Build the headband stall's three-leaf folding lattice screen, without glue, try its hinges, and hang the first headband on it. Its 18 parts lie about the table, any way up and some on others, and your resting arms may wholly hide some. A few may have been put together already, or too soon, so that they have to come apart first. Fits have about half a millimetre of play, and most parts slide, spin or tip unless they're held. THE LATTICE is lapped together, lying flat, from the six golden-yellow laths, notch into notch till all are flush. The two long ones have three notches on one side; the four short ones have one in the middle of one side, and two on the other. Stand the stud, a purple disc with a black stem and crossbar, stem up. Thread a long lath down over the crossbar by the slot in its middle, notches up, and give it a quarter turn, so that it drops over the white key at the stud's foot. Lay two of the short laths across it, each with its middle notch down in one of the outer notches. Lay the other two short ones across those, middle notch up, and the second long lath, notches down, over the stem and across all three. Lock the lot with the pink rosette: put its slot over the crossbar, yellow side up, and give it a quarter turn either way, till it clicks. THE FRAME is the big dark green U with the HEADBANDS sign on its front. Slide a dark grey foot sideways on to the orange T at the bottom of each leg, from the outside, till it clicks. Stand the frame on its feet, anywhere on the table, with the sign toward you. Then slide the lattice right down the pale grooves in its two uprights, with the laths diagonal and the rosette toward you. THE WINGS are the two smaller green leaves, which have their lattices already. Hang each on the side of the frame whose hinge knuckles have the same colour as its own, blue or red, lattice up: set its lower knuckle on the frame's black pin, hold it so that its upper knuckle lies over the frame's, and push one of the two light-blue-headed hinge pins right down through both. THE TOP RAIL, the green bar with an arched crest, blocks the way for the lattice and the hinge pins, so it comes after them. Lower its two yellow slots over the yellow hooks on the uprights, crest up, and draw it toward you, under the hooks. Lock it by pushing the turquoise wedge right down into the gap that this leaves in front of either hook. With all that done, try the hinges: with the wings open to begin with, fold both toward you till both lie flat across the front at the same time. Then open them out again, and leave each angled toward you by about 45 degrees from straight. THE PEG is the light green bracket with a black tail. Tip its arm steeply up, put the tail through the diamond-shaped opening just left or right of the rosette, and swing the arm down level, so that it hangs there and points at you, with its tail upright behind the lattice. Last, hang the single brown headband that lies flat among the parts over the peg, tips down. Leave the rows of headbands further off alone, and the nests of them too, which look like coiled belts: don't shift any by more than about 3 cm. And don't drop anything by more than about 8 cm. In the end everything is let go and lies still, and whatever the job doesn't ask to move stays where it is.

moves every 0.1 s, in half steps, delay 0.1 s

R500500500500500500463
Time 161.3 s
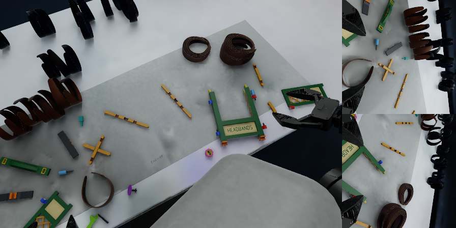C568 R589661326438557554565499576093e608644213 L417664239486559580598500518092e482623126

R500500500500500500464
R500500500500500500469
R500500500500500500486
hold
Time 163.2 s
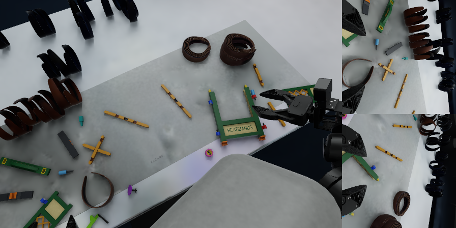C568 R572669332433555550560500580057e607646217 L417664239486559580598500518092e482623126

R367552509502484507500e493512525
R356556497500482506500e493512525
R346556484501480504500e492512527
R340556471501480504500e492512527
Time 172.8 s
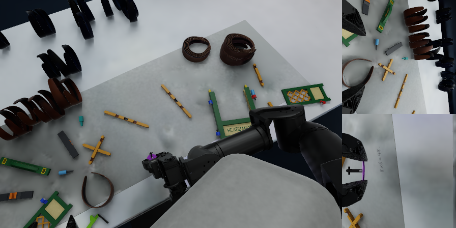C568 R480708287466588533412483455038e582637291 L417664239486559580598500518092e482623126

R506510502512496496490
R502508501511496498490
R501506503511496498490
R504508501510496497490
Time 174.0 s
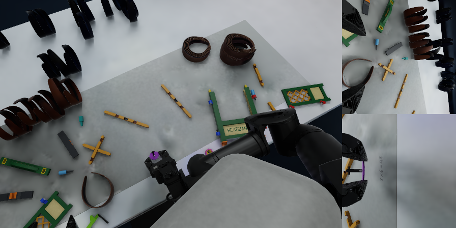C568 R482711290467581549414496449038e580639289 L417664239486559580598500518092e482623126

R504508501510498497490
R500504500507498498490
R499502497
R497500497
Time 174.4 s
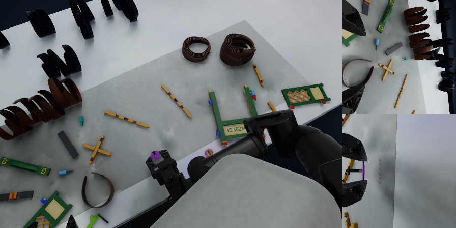C568 R482712291468579553414500448038e580640289 L417664239486559580598500518092e482623126

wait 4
R498504499
R500508500
R500510500
R499510497
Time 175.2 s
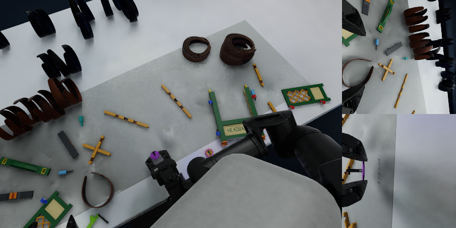C568 R482713291468578553415501448038e579640288 L417664239486559580598500518092e482623126

R499508497
R497508497
R498508499
R498508499
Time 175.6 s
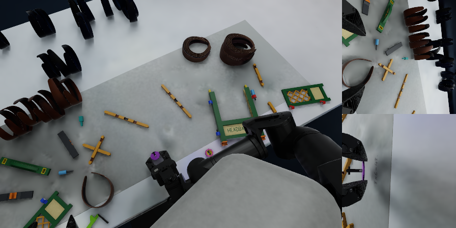C568 R482715290468578553415501448038e579641288 L417664239486559580598500518092e482623126

R498508499
R499508497
R499508497
R499508497
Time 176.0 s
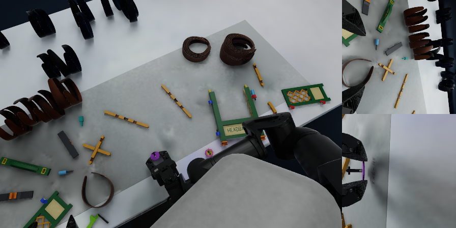C568 R482716291468578553415501448038e579641287 L417664239486559580598500518092e482623126

R498506499
R498504499
hold
hold
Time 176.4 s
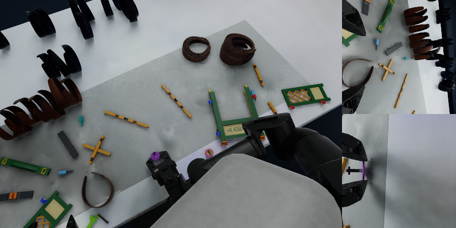C568 R482718291468578553415501448038e579642287 L417664239486559580598500518092e482623126

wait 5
R502500501
R502500501499500502518
R500500500499500502518
R502500501500500500515
R502500501500500500506
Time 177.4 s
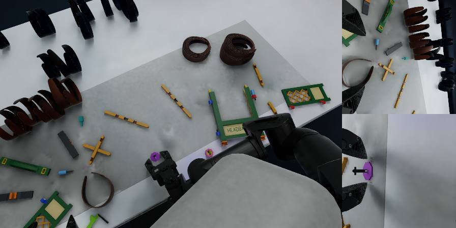C568 R482718290467578553415500448050e579642287 L417664239486559580598500518092e482623126

hold
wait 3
R504490495
R507480488
R508476484
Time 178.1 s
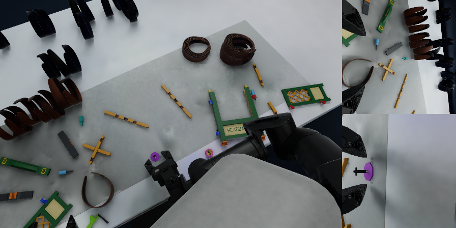C568 R483716290467578553415500448053e580641287 L417664239486559580598500518092e482623126

R510478484
R510478484
R506488489
R502496494
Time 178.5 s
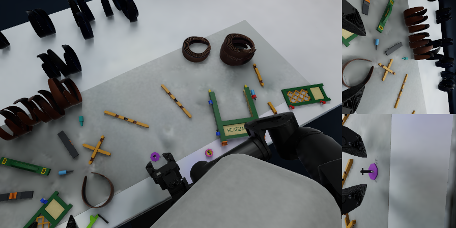C568 R484712287467578553415500448053e581641287 L417664239486559580598500518092e482623126

hold
hold
hold
R503492510501500498477
R503484516499498497477
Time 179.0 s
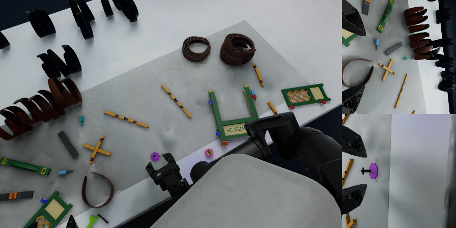C568 R485711286467578553415500448051e582641288 L417664239486559580598500518092e482623126

R500476523498500499482
R499474527499500502493
R499474525
R502476524
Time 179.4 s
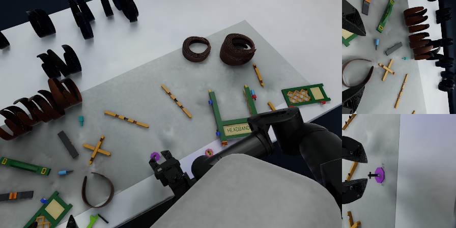C568 R486708290468579552415500447031e583638290 L417664239486559580598500518092e482623126

R500474523
R500476523500498500500
R499482527
R499488532498500499500
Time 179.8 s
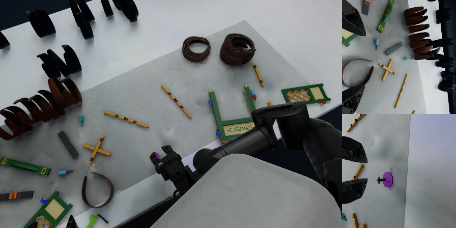C568 R486704294467579551416500446030e585635293 L417664239486559580598500518092e482623126

R503490533
R502490535
R503492533500498500500
R501492532
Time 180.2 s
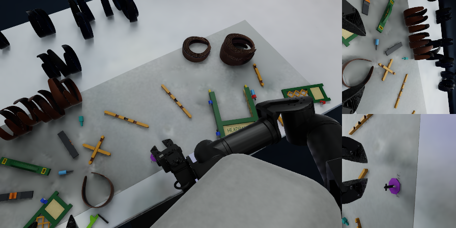C568 R487703300468580550416500446030e587632296 L417664239486559580598500518092e482623126

R501490537
R502492535498500499500
R502494524
R501494526
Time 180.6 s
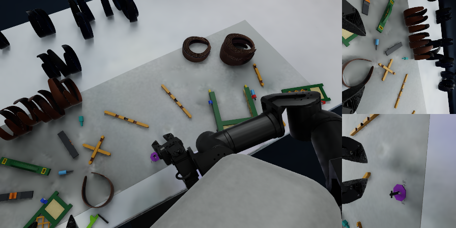C568 R488701305468581549417500445030e589629298 L417664239486559580598500518092e482623126

R501500526
R504498536498500499500
R504498536
R503496537500500500500
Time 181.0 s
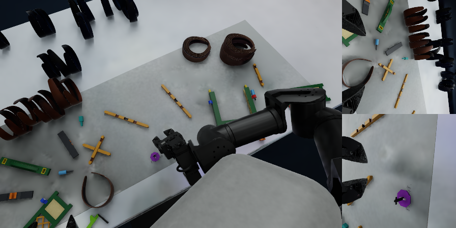C568 R488701310468582548417500444030e590627299 L417664239486559580598500518092e482623126

R503498533
R504496536500498500500
R504498536
R502496529
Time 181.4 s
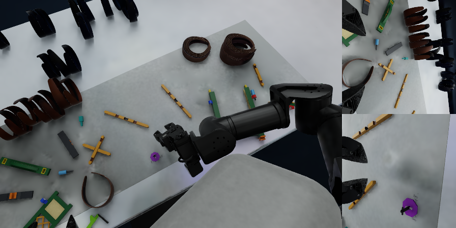C568 R489701316467582547418500443030e591624301 L417664239486559580598500518092e482623126

R502496524
R502498529498500499500
R504498536
R501496537498500499500
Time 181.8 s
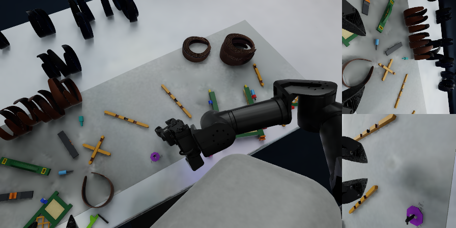C568 R490702320468582546418500443030e592622302 L417664239486559580598500518092e482623126

R502496535
R503494537
R504496536500500500500
R505498534
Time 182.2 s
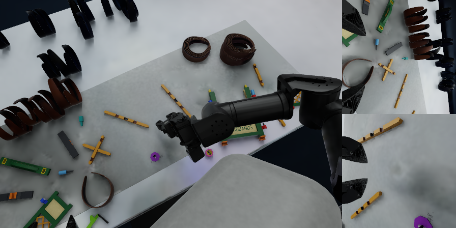C568 R491701326468583545419500442030e592620303 L417664239486559580598500518092e482623126

R501496526
R502496524498500499500
R502498529
R503496539
